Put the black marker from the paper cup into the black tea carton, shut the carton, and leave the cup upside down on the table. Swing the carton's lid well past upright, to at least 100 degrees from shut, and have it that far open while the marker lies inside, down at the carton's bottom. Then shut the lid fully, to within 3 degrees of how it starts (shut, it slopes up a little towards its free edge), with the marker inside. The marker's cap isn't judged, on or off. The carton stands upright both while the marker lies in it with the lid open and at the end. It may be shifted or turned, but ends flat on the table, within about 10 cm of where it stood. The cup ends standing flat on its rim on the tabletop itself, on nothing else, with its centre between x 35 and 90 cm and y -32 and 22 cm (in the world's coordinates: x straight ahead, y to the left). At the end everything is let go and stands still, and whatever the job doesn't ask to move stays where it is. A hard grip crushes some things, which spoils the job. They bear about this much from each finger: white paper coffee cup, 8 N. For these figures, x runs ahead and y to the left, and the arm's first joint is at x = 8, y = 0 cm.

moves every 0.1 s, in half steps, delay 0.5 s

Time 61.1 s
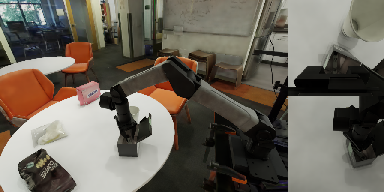C529 R480632378501599515591493541024

hold
R487490502502500504500
R477480502502500507500
R473472501502500507500
R476472497
R487470491
R499472486
R493468486502502507500
R477454490506504518500
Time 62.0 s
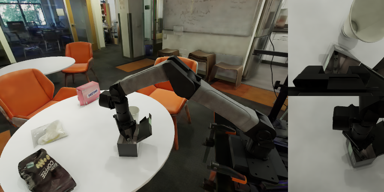C529 R478630379499599516591494541025

R480454496506504518500
R489458498502504513500
R496472502502502507500
R500486500
R502488501
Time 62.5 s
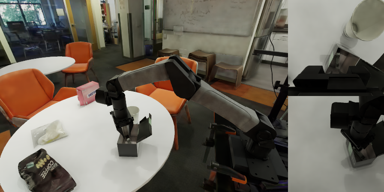C529 R475625376496599516591496542025

R502490501
R502488501
R499486502
R499488502
R499494502
